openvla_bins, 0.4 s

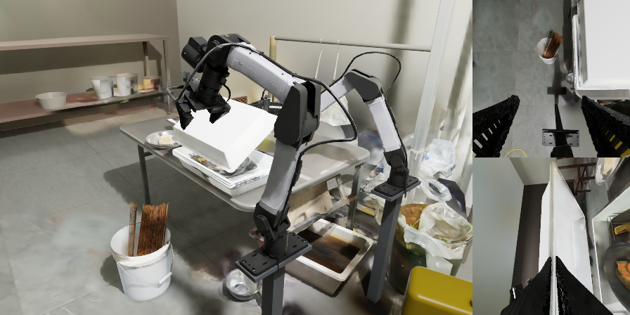R 38 -197 1353, -100 -7 -5, -8 93 35, 8. L -108 -100 973, -32 64 69, 79 -22 57, 94. Camera 614, 0 -92 -40

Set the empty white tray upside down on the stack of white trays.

128 130 129 127 128 127 0 128 128 128 128 128 128 255
